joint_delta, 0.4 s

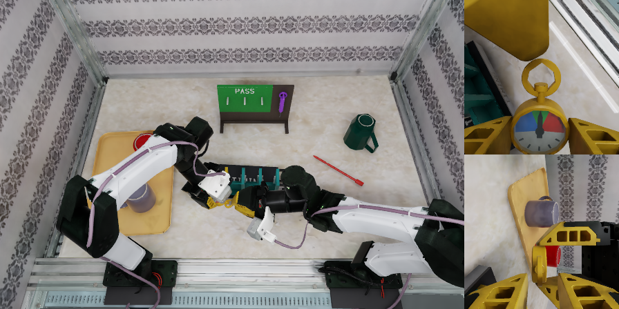R joints 55 71 28 21 -29 -95, 144 33 163, 8 94 -34, 13 33 94, 21. L joints -33 86 66 -67 35 94, 173 86 144, -27 -49 -83, -82 57 -6, 40. Camera -185 17 963, 51 3 -86, 1 -100 -3

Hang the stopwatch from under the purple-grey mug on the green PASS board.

R422363473376436470501 L525530539556527441488
